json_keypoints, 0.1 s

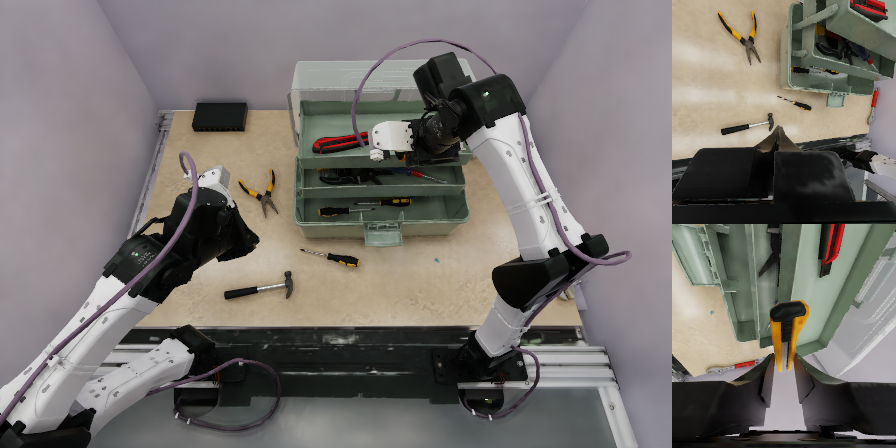R 370 -186 298, 42 12 -90, 89 13 43, 29. L 210 174 221, 68 -25 -69, 6 -92 39, 0. Camera -109 12 864, 48 0 -88, 0 -100 0
{"right": {"points": [320.4, -199.8, 405.9, 348.7, -188.8, 287.3, 392.1, -182.3, 308.1]}, "left": {"points": [127.9, 204.4, 303.1, 210.3, 165.3, 224.5, 209.1, 183.6, 216.6]}}

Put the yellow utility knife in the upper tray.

{"right": {"points": [345.3, -210.0, 425.9, 393.6, -198.7, 316.2, 410.8, -195.9, 325.9]}, "left": {"points": [128.0, 204.3, 303.2, 210.5, 165.2, 224.7, 209.3, 183.5, 216.8]}}
